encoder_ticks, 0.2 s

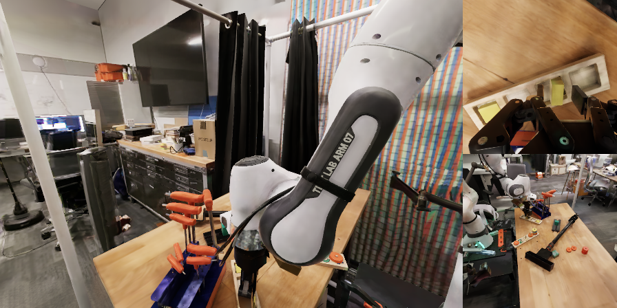R joints -7 -1 33 -156 2 155 -5, 362 182 32, -1 -1 -100, -50 87 0, 37. Camera 140 457 474, 68 -69 -24, -71 -70 -2
1973,2040,2428,278,2071,3817,1989,37

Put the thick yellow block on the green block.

1971,2052,2426,278,2068,3831,1985,38
